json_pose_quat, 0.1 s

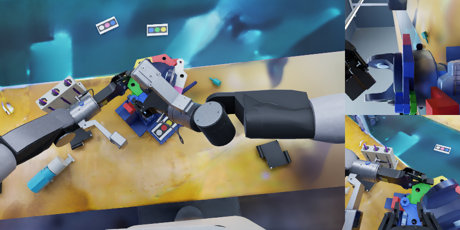R 385 87 181, 48 64 -60, 74 -66 -11, 32. L 477 112 120, 58 -81 -11, -5 10 -99, 14. Camera 151 -13 854, 25 3 -97, -9 -99 -6
{"right": {"position": [0.385, 0.087, 0.181], "rotation": [0.225, -0.827, -0.344, -0.384], "gripper": 0.032}, "left": {"position": [0.477, 0.112, 0.120], "rotation": [0.210, -0.224, 0.710, -0.633], "gripper": 0.014}}

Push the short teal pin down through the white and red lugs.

{"right": {"position": [0.371, 0.059, 0.188], "rotation": [0.221, -0.823, -0.346, -0.392]}, "left": {"position": [0.477, 0.111, 0.120], "rotation": [0.211, -0.224, 0.710, -0.633], "gripper": 0.000}}
